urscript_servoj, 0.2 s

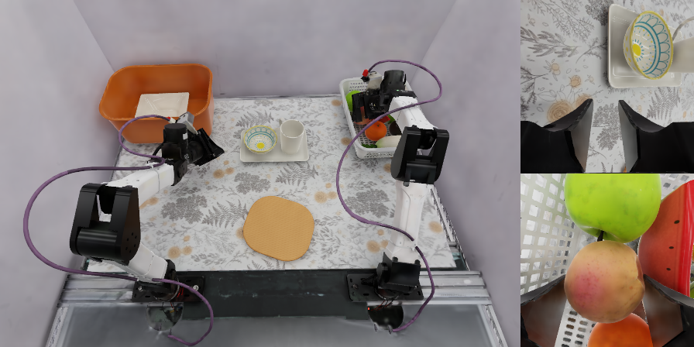R joints -8 144 124 -31 -17 -18, 611 -351 50, 65 21 -73, 30 -95 -1, 73. L joints -8 92 49 9 16 -33, 410 183 108, 75 -39 -54, 0 -81 59, 28. Camera -128 24 852, 52 2 -86, 0 -100 -2
servoj([-0.1415, 2.5081, 2.1709, -0.5407, -0.3010, -0.3211]) # right
rq_move(51) # right
servoj([-0.1377, 1.5982, 0.8479, 0.1521, 0.2847, -0.5763]) # left
rq_move(177) # left

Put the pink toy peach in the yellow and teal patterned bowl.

servoj([-0.1431, 2.4971, 2.1971, -0.5825, -0.3079, -0.3293]) # right
rq_move(164) # right
rq_move(175) # left
